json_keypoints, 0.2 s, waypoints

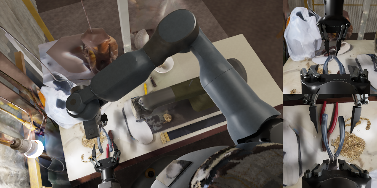R 424 50 80, 3 -2 -100, 43 90 0, 24. L 354 86 90, 82 -40 -41, -44 -90 0, 77. Camera 142 62 939, 30 -27 -92, -67 -74 0
{"right": {"points": [419.9, 52.7, 200.0, 414.3, 30.6, 80.1, 433.4, 70.3, 80.0]}, "left": {"points": [255.0, 133.8, 139.1, 332.1, 42.0, 90.4, 374.9, 129.2, 90.5]}}

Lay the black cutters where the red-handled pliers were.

{"right": {"points": [420.2, 52.7, 199.9, 419.9, 41.5, 80.0, 428.6, 59.5, 80.0]}, "left": {"points": [260.9, 130.2, 131.1, 337.5, 37.7, 82.5, 380.9, 125.5, 82.3]}}
